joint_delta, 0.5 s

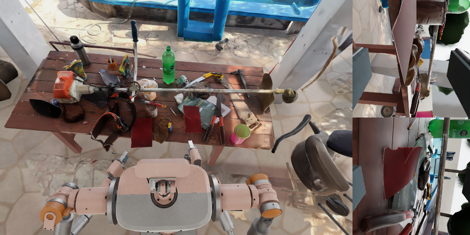R joints 70 -90 -114 -119 -30 32 -67, 359 -150 120, 93 16 -32, 32 5 95, 71. L joints -46 -74 115 -114 -8 -16 -76, 344 262 28, 88 -46 -10, 9 -4 99, 54. Camera -133 -19 1316, 51 -4 -86, -3 -100 2

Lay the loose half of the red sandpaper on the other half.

R500500500500500500500498 L452475513572499451507479
